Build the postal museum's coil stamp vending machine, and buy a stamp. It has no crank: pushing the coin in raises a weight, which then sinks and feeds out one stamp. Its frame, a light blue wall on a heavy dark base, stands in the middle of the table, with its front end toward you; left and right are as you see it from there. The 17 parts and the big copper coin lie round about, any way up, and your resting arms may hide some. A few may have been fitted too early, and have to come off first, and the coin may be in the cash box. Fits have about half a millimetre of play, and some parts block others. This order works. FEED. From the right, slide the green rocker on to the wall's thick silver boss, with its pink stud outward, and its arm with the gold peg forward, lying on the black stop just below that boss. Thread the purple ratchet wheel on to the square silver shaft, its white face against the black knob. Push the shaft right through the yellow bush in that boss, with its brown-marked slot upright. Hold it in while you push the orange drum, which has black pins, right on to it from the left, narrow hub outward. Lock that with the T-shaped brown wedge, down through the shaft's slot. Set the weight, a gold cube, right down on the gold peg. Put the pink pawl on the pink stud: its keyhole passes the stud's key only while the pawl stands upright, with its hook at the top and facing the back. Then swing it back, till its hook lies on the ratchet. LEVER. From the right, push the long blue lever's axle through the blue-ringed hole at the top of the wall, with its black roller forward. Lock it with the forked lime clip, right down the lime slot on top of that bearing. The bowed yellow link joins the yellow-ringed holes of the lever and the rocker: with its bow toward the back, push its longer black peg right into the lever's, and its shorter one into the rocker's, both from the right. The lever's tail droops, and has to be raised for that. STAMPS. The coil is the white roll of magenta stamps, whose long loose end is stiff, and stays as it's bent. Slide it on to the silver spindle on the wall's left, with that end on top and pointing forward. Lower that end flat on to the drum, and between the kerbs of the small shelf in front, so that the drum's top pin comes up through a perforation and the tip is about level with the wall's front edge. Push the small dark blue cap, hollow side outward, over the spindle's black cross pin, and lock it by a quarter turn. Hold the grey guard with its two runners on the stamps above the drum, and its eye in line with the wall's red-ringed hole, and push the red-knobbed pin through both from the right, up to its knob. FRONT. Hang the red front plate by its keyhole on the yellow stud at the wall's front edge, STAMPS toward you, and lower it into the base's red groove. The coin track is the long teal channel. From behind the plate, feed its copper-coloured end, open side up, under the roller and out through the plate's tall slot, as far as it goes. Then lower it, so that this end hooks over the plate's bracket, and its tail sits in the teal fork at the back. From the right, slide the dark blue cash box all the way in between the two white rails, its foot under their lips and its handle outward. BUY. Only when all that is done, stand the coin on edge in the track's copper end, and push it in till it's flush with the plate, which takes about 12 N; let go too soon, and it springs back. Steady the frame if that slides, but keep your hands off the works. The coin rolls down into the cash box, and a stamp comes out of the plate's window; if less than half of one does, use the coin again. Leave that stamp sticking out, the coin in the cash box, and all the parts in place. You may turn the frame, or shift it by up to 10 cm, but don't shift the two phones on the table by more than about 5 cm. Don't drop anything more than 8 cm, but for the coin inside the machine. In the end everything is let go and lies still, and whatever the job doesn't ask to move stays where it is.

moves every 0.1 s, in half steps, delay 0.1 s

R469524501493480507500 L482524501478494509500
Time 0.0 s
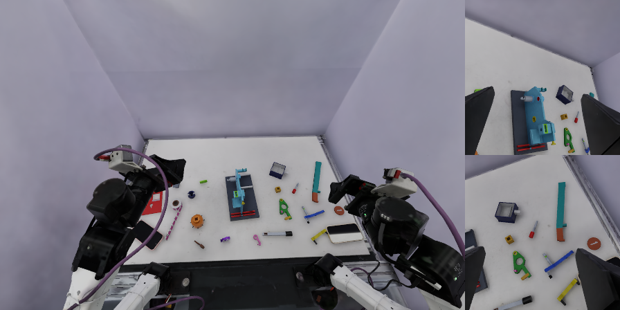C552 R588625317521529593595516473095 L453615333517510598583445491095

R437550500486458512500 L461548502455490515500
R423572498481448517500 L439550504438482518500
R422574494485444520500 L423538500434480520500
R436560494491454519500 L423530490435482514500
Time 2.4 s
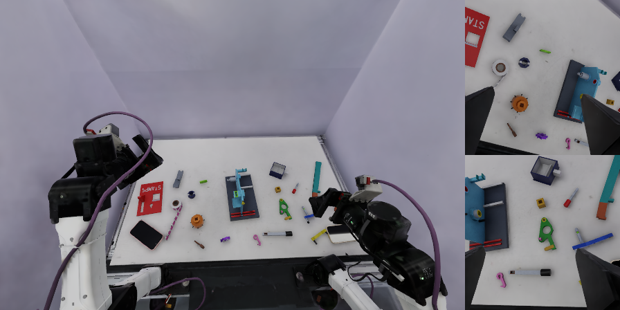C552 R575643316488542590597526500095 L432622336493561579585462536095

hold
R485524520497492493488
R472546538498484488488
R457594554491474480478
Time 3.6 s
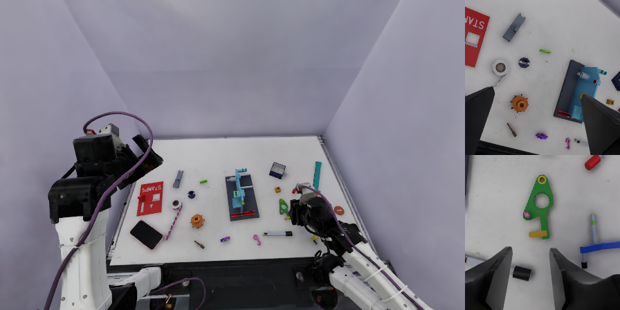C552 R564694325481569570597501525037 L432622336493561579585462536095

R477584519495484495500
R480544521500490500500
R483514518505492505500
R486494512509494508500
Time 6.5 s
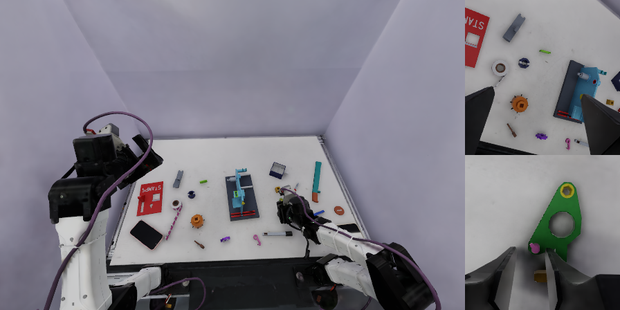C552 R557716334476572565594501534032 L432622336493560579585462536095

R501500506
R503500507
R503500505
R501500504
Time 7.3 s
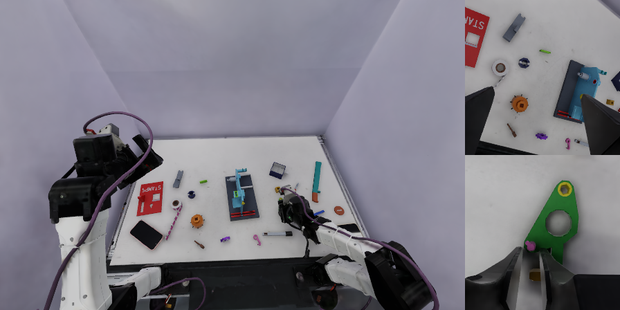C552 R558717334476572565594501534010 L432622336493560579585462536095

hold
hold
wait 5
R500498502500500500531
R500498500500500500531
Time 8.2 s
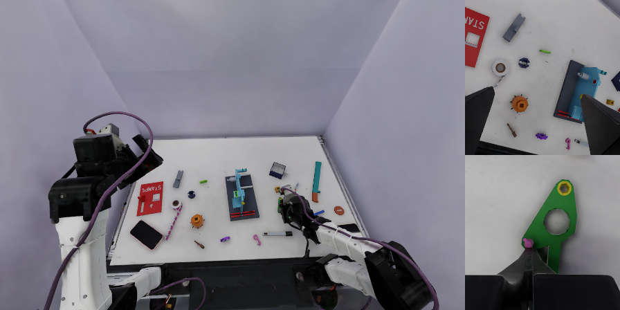C552 R558716334476571566594501534002 L432622336493560579585462536095

R500498500500500500526
hold
hold
hold
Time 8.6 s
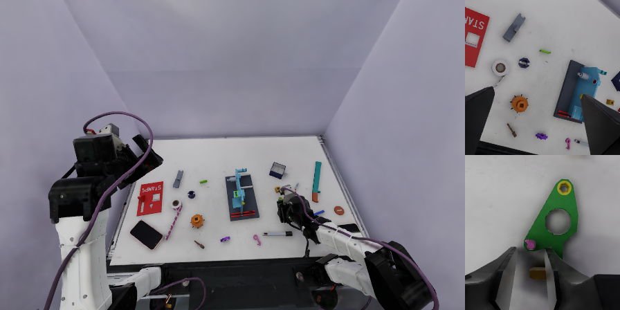C552 R558716334476571566594501534031 L432622336493560579585462536095

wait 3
R502494488498500500500
R506486475496498497500
R509480467
R510480463
R513486459492500497500
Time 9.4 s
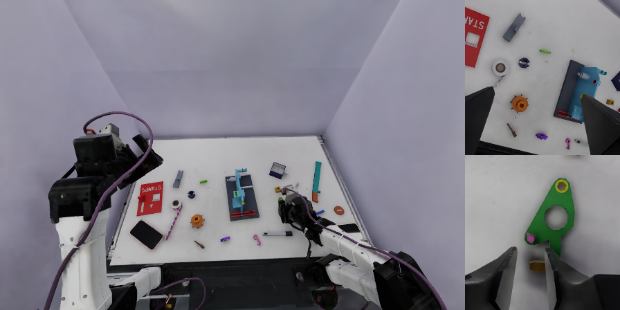C552 R559713333475570567594501534031 L432622336493560579585462536095

R513490458491500494500
R512488461492500497500
R510484465494500497500
R506490475494500497500
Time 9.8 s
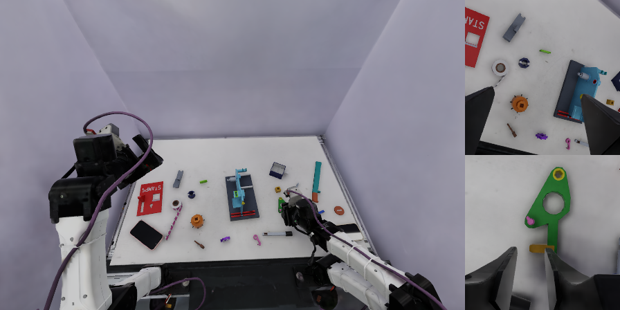C552 R560709329475570567594501534031 L432622336493560579585462536095

R501498482494500497500
R500506488492500497500
R500508490494500497500
R499506494
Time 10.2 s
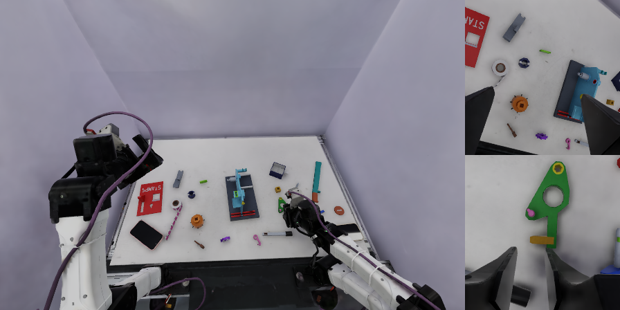C552 R561707327475570567594501534031 L432622336493560579585462536095

R497504495
R499504496
hold
hold
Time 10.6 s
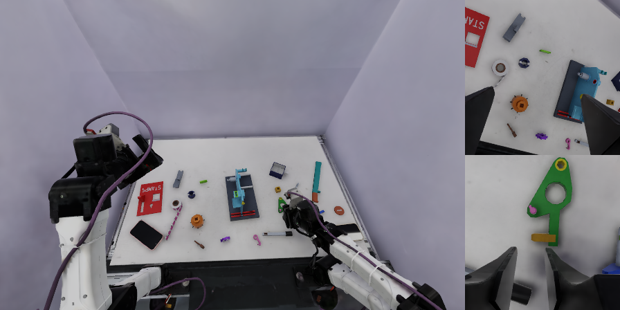C552 R561708326475571566594500535031 L432622336493560579585462536095

hold
hold
hold
R506500489473500490500
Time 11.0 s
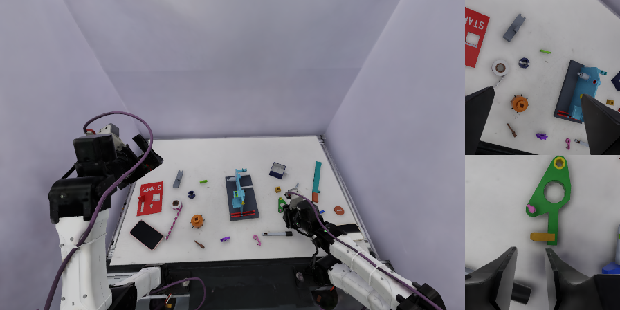C552 R561708326476571566594500534031 L432622336493560579585462536095

R512500476449500480500
R509480483429500472500
R509478481418498471500
R507476481411498472500
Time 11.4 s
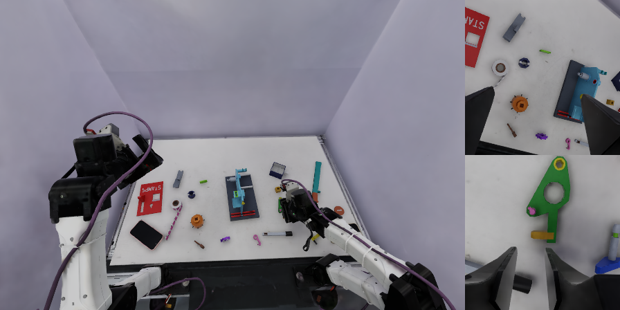C552 R560704329483584551594499534031 L432622336493560579585462536095

R507470483411500474500
R505486495421500477500
R504500503430500483500
R510528487447500488500
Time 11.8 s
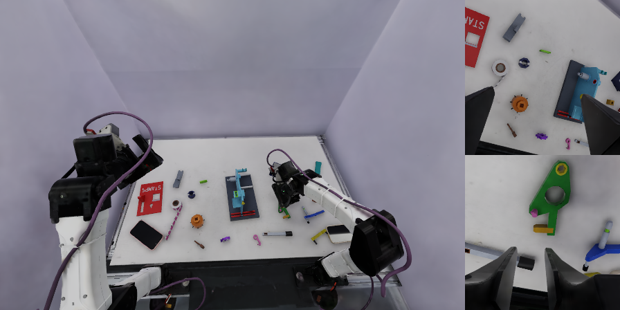C552 R556699336494598519594499534031 L432622336493560579585462536095

R516546474461500492500
R518538462472498496500
R516522466480498499500
R515514470484498499500
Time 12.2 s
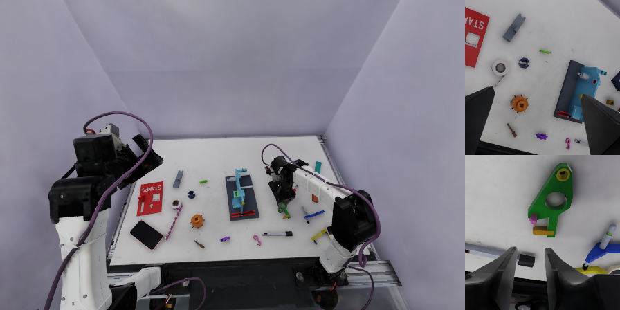C552 R556704338499600506594499533031 L432622336493560579585462536095

R515512470486498500500
R515512470486498500500
R515512470486498500500
R514510474486498500500
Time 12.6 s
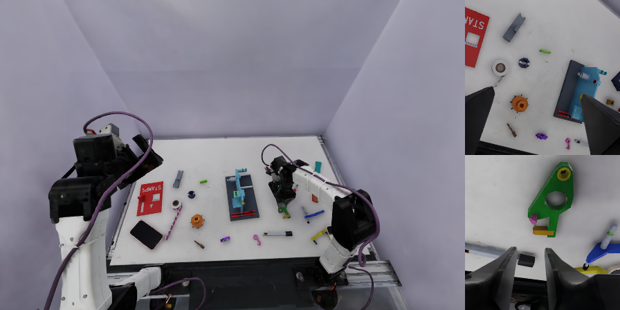C552 R557704337499600504594499533031 L432622336493560579585462536095

R511508482490498500500
R506504489494498501500
R501504494
hold
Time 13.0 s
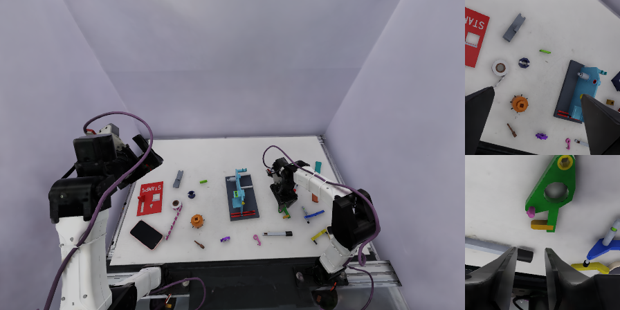C552 R558705334499600499594501533031 L432622336493560579585462536095

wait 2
R493518507502504498500
R486534512504506499500
R482542513504508499500
R483542516506508499500
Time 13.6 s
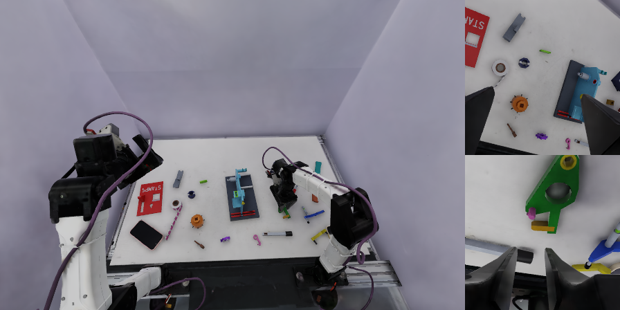C552 R558708334500600497594501533031 L432622336493560579585462536095

R483534518508508501500
R485520516510506502500
R486518514508504501500
R488516512508504501500
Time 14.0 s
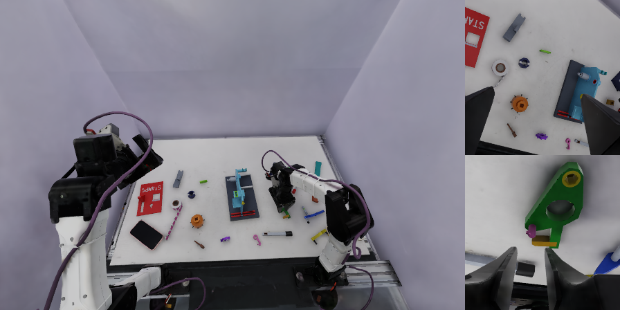C552 R558713334500600497595501531031 L432622336493560579585462536095

R488518510508504501500
R489520506506504501500
R489520506
R491520507504504499500
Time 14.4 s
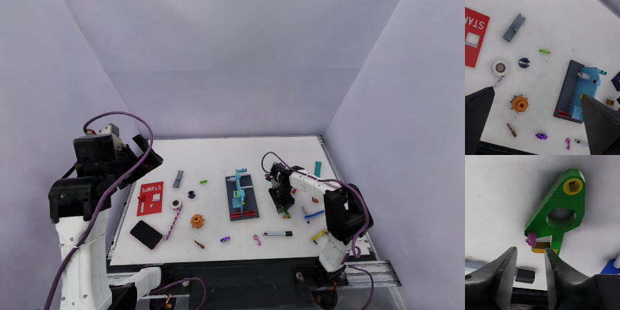C552 R558716334499600497595501531031 L432622336493560579585462536095

R489516506
R491510507
R491504509506502499500
R489502508506502501500
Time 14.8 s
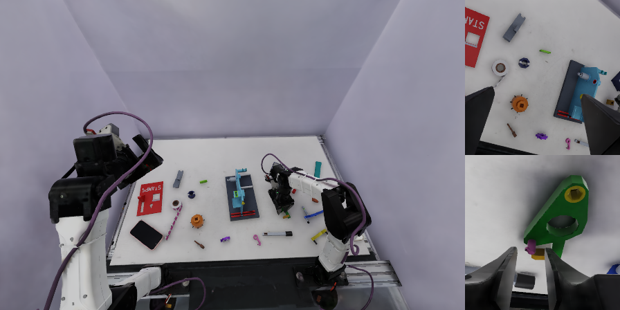C552 R558718334500600497595501531031 L432622336493560579585462536095

R491500509
R491500507
R491500505
R493500503
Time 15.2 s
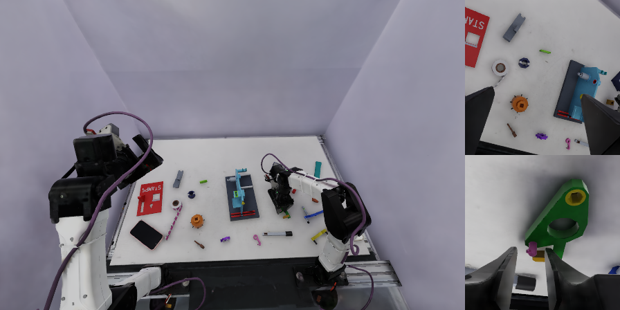C552 R557718335499600498595501531031 L432622336493560579585462536095

R497498504
hold
R502498502
R502498502
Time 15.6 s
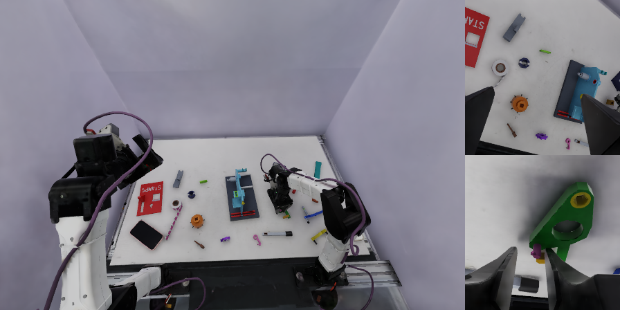C552 R556718335499600499595501530031 L432622336493560579585462536095

hold
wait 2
R502498502500500498469
R502498502500500500469
R500498502500500500481
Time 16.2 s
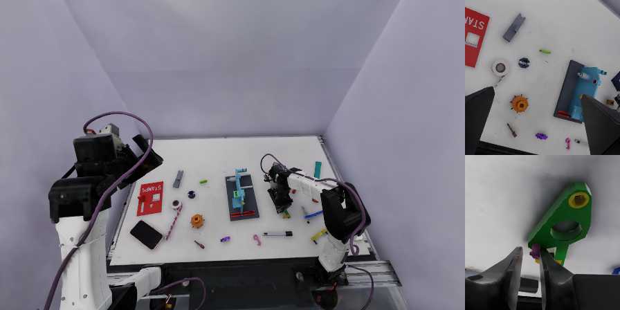C552 R557718335500600499595501530014 L432622336493560579585462536095

R500498500500500500493
R500498500500500500492
R500498500500500500492
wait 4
R504476490496500497492
R509452481491500494492
R491422492495492503492
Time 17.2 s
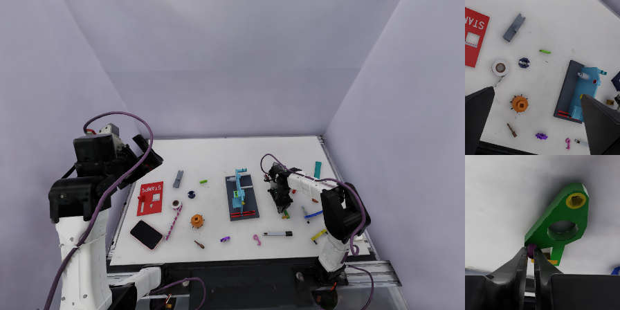C552 R557718334500600498595500530009 L432622336493560579585462536095

R470396507504484513492
R434374518516468527492
R408364520520454538492
R391358509523444544492 L502500500
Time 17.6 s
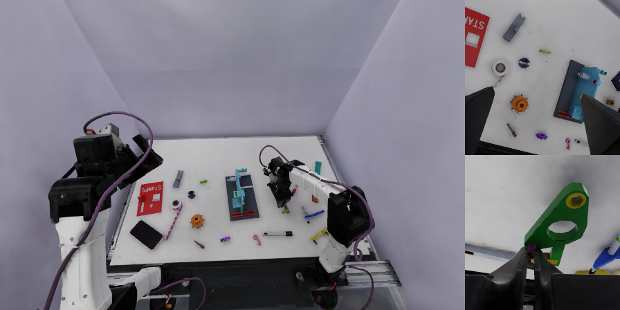C552 R552704338496600503593503536009 L432622336493560579585462536095

R387356500525438547492 L504500501498502500500
R383356495531432547492
R377352495538428551492
R366356501549424550492
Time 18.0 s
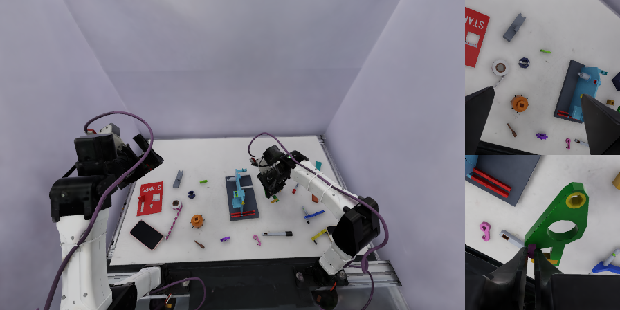C552 R536683340474596513578513561009 L432623337493561579585462537095

R357362509557420552492 L501496496
R342376525569422552492 L489522504497512520489
R327386541579424553492 L477550515496522538489
R317408554585430552492 L471598516486534550481
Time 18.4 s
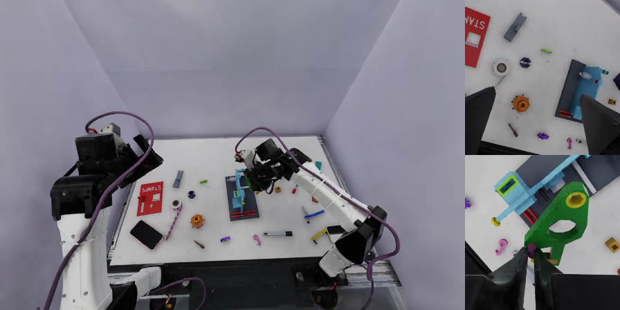C552 R517667340450584521550509586009 L431624337493562578587464535089

R308420560591434551492 L470628513481540556488
R315440553585442548493 L492622515489546545480
R325468543577448541493 L515606519497550532488
R356494524558458530493 L564562531510554504481
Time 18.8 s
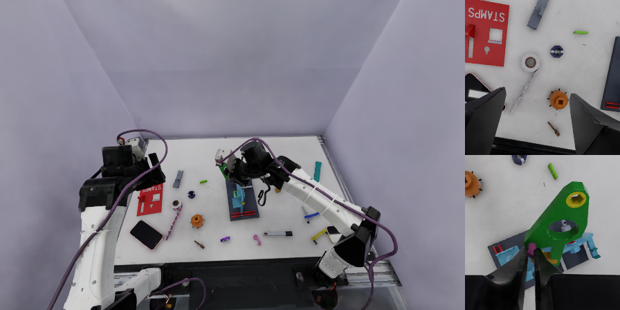C552 R493658344428563529524482596009 L429646337494572569597487522066

R383498512547464526493 L611528542518558479488
R422488508533476520493 L645482545525560459480
R450478508525484518493 L659458542524556449488
R466476511518488515493 L647450534518548450492
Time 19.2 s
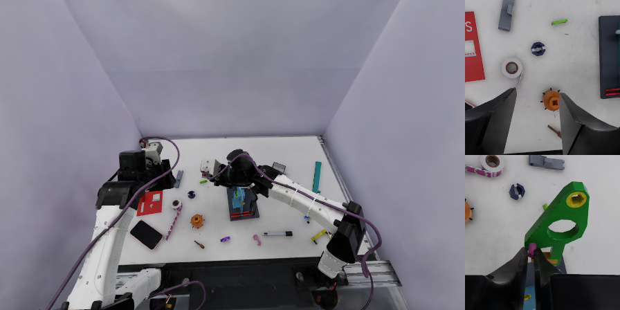C552 R479661345420553528512468594009 L442652341516568571598481497044

R474484508512490512493 L633452527512540453500
R479488505511492510493 L606454521510532461500
R479490505509492509493 L588452518511524467500
R481492503507492507493 L568458517510518475500
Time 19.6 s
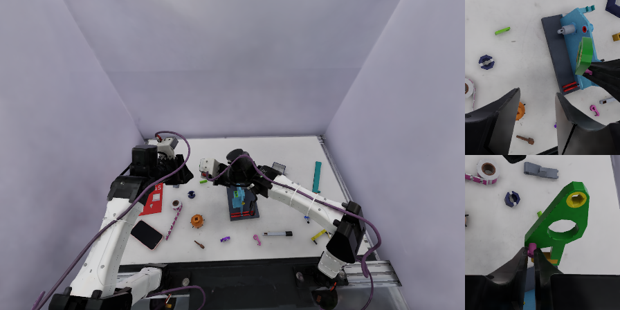C552 R478659346418550529511464593009 L459649345541561568591463479040

R486494502505494507493 L556466519509514481500
R490496500503496505493 L549484524506510485500
R496498501 L545498525504508488500
L536496518504506490500
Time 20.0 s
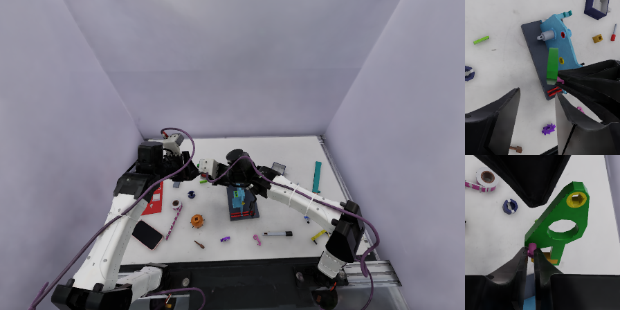C552 R476659346416546528510462592009 L465648348548557567587458473040

L526496512503506492500
L517494505503504494500
R502504500 L514494502503504494500
L514496502501504494500
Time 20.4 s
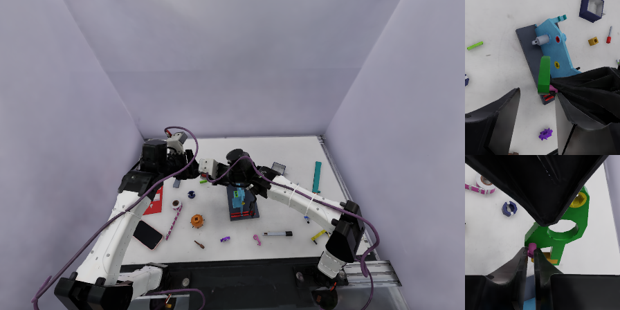C552 R475658346415545528510462592009 L468648349549555567586457472040

L512496500501504494500
L512498500
L511500498
L506502499
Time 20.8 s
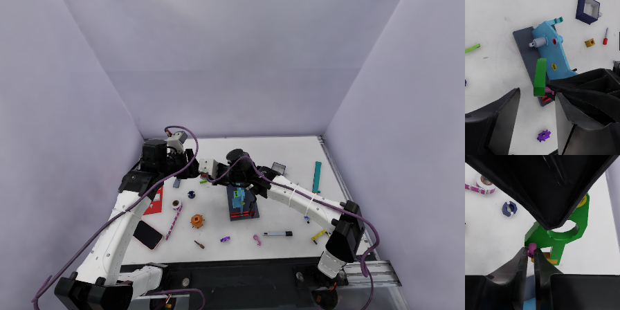C552 R475658346415545528510462592009 L469647350551554567585456471040

L502504498
L500506498
L498506500
L498506500
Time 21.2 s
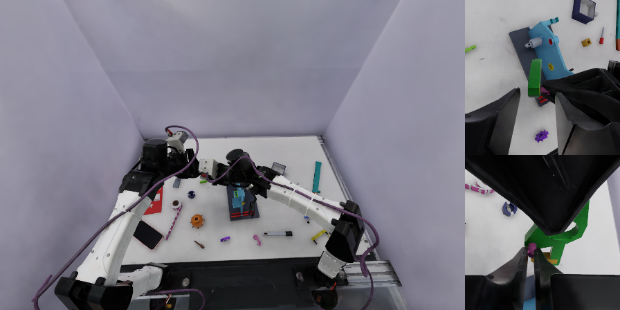C552 R475658346415545528509462592009 L470647350552553567584455470040

L498504500
L498504500
hold
hold
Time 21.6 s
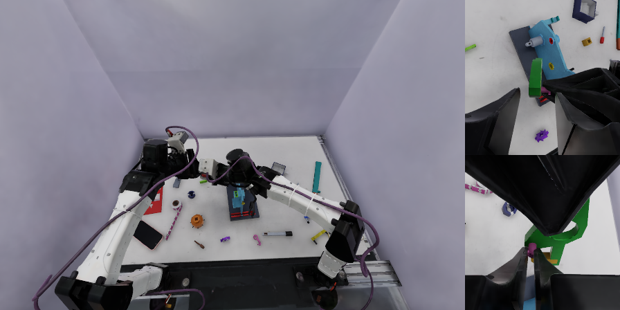C552 R475658346415546528509462592009 L470647350552554566584455470040

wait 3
L504504515500496500500
L510508528
L512510538502494500500
L512506536502494500500
L509500532506492501500
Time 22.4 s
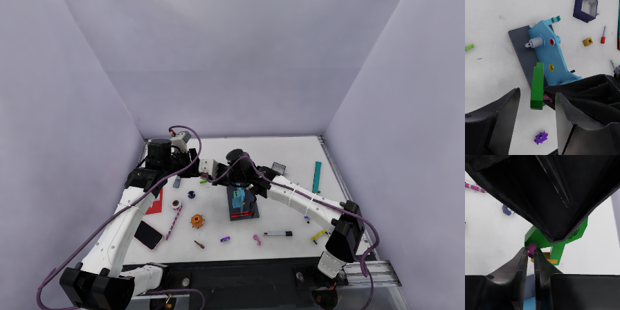C552 R475659346416546528510462592009 L471650352552555565584454471040

L506494527508494501500
L506492525508494501500
L506498523506494501500
L507502521504494503500
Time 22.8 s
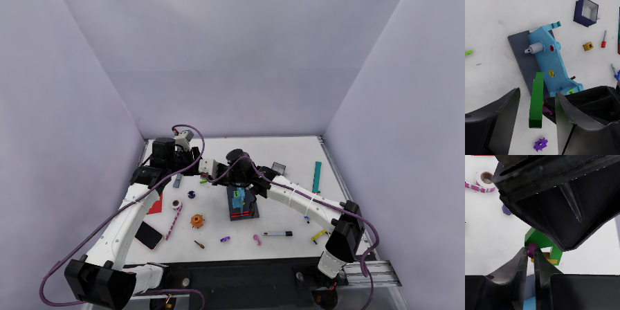C552 R475659346416546528510462592009 L473651355552554566584454471040

L507504519
L503502517
L500498514
L496496512
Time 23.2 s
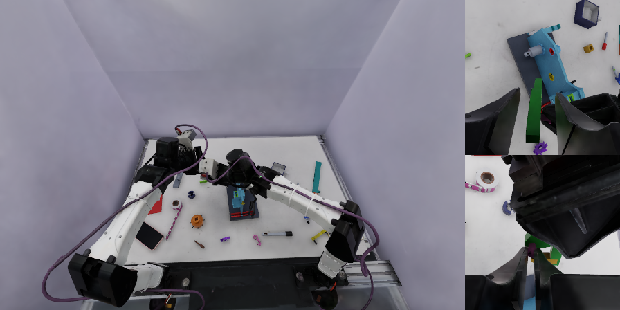C552 R475659346416546528510462592009 L474652357552555566584454471040

L496496510
L497496508
L497496508
L497496506
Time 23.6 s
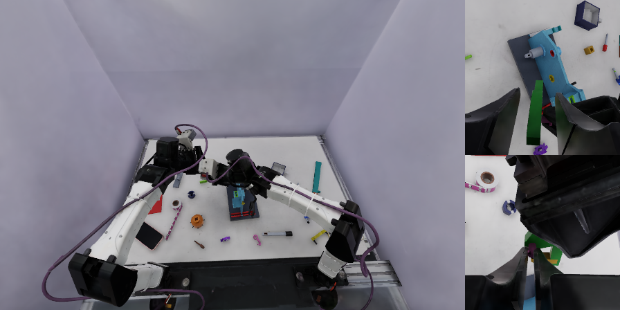C552 R475659346416546528510462592009 L474652357551554567585455472040

L497498504
L499498504
hold
hold
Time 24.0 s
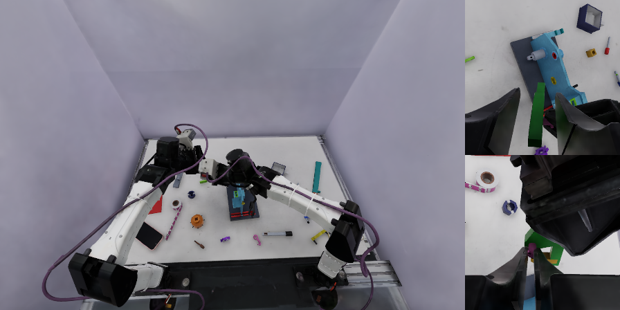C552 R475659346416546528510462592009 L474652358550554568585456473040

hold
L500496500498502498460
L500496500500502498460
L500496498500502498474
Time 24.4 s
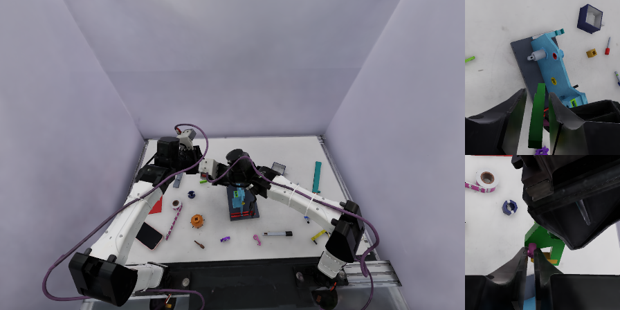C552 R475659346416546528509462592009 L474652358550554568585455473018

L496496501500500502491
L496496501500500500491
L496496501500500500491
L498496500
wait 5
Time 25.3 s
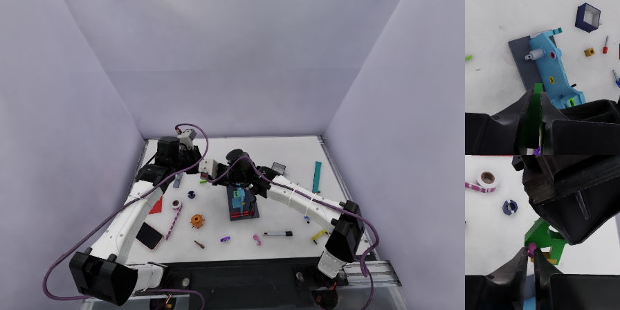C552 R475659346416546528509462592009 L475652358551554567585455473010

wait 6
R500500500500500500524
R500500500500500500524
R500500500500500500521
hold
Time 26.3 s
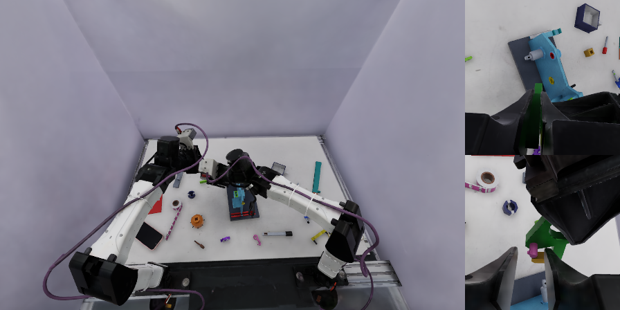C552 R475659346416546528510462592031 L475652358551554567585455473010

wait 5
R514498498
R527496494496500497500
R551478488498502498500
R568450479502500502500
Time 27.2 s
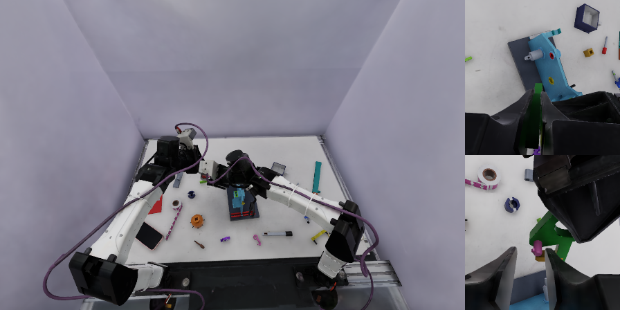C552 R476661346417548527509463593031 L475652358551554567585455472010

R561444484503500505500
R540450488505498507500
R516472490
R506498491
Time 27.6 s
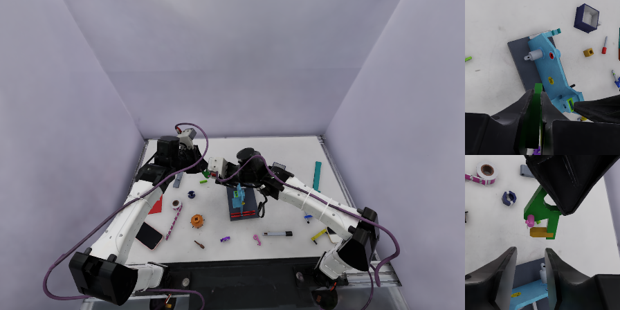C552 R484654344416546530512462592031 L475652358551554567585455472010

R505502493
R505500493
R505498495
R505496497
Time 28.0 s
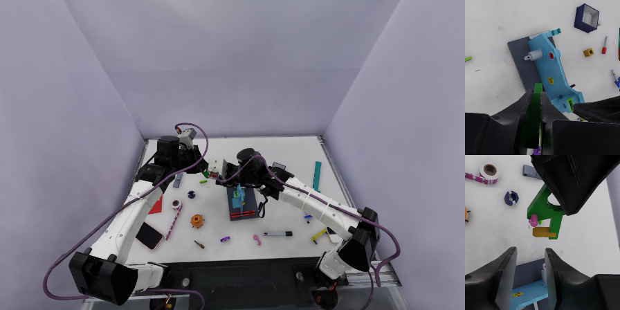C552 R484655344416546528510463592031 L475652358551554567585455472010

R504492499
R504492501
R504492501
R502492500
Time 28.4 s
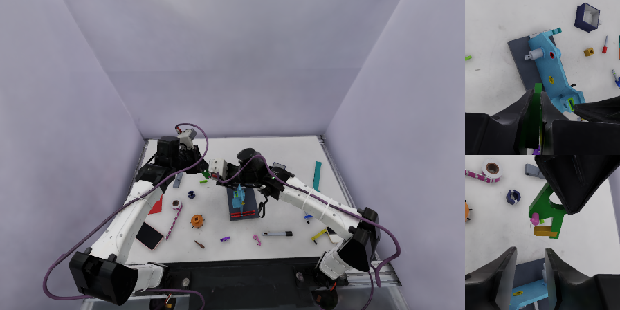C552 R484655343416547527509463592031 L475652358551554567585454473010

R502494500
hold
hold
hold
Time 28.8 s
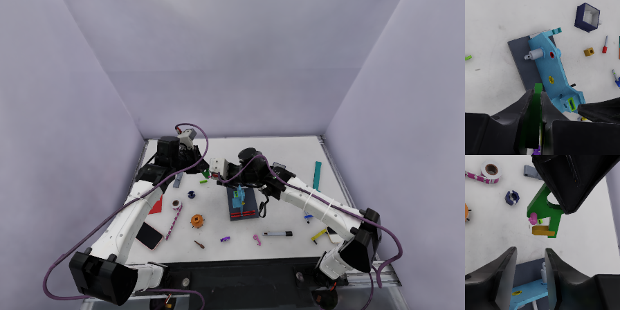C552 R484654343415546527510462592031 L475652358551554567585454473010

R513500494499500496500
R527498486499500492500
R535492459503494484500
R534484437507490479500
R536476402515480470500 L492528462475500514491
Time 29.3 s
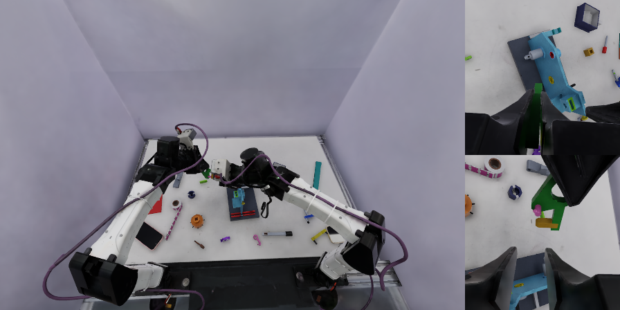C552 R488653341417549527507462592031 L475652358551554567585454473010

R536472378520472461500 L486556423449502526491
R538468364534468455500 L515564405438510518491
R545462371544466454500 L549556411439516504491
R550498403555472448500 L588582419434522483491
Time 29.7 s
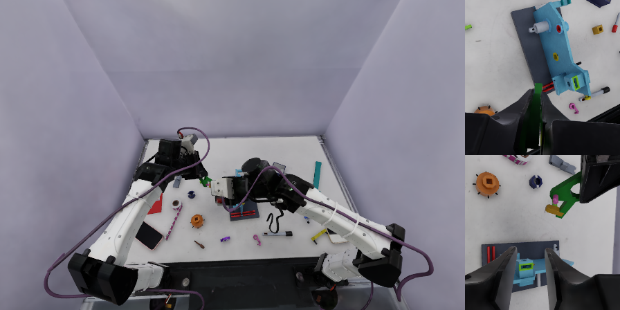C552 R492648322421558520488453587031 L474657349549567555587455478010

R549534433564478443500 L609602424428522466491
R544594465569486436500 L610612418426518458491
R543644483570490428500 L601620411426516456491
R539660494566490432500 L582598420437512464491
